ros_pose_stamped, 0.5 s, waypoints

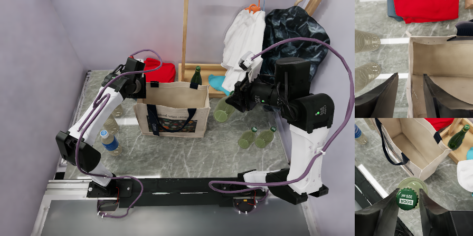R 205 -177 448, 59 64 -49, 74 -67 0, 32. L 366 174 253, 64 1 -77, -1 -100 -3, 39. Camera -176 10 961, 51 -1 -86, -1 -100 1
right_pose: {position: {x: 0.2049, y: -0.1770, z: 0.4485}, orientation: {x: -0.789, y: -0.350, z: -0.463, w: 0.203}}
right_gripper: {position: 0.0319}
left_pose: {position: {x: 0.3656, y: 0.1738, z: 0.2532}, orientation: {x: -0.940, y: 0.012, z: -0.341, w: 0.011}}
left_gripper: {position: 0.0393}

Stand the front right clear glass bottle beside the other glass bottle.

right_pose: {position: {x: 0.2357, y: -0.2252, z: 0.3235}, orientation: {x: -0.854, y: -0.211, z: -0.464, w: 0.106}}
right_gripper: {position: 0.0000}
left_pose: {position: {x: 0.3634, y: 0.1727, z: 0.2688}, orientation: {x: -0.939, y: 0.017, z: -0.342, w: 0.013}}
left_gripper: {position: 0.0562}
